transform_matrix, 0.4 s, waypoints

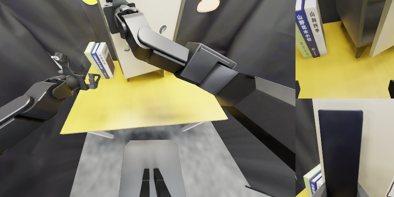R 664 151 502, 85 52 1, 52 -85 -1, 28. L 534 314 310, 89 -16 -43, -17 -98 0, 99. Base. Camera 220 26 601, 51 0 -86, -2 -100 -1
right matrix: -0.001 0.523 0.852 0.664 -0.014 -0.852 0.523 0.151 1.000 -0.011 0.008 0.502; gripper: 0.028
left matrix: 0.424 -0.175 0.889 0.534 -0.077 -0.985 -0.157 0.314 0.902 -0.002 -0.431 0.310; gripper: 0.099
base: 0.000 0.000 0.000

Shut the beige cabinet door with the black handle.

right matrix: -0.008 0.457 0.890 0.696 -0.010 -0.890 0.457 0.164 1.000 -0.006 0.012 0.502; gripper: 0.000
left matrix: 0.424 -0.174 0.889 0.535 -0.076 -0.985 -0.157 0.315 0.902 -0.001 -0.431 0.310; gripper: 0.100
base: 0.000 0.000 0.001
